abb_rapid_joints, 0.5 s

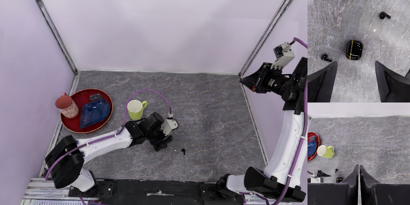R joints -22 82 113 -63 -40 1, 336 -312 430, 83 38 -40, 24 -90 -35, 0. L joints -53 90 59 -20 8 7, 217 -16 108, 26 -59 -76, -89 -45 4, 64. Camera -101 24 939, 54 0 -84, 2 -100 1
T_ROB_R: MoveAbsJ [-21.7,82.4,113.2,-62.9,-40.2,0.9], vmax, fine, tool0;
T_ROB_R: g_MoveTo 0.0;
T_ROB_L: MoveAbsJ [-52.6,89.7,58.7,-19.8,8.1,7.0], vmax, fine, tool0;
T_ROB_L: g_MoveTo 63.9;

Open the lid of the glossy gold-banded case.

T_ROB_L: MoveAbsJ [-59.5,96.5,67.3,-34.5,-11.6,-21.1], vmax, fine, tool0;
T_ROB_L: g_MoveTo 74.2;
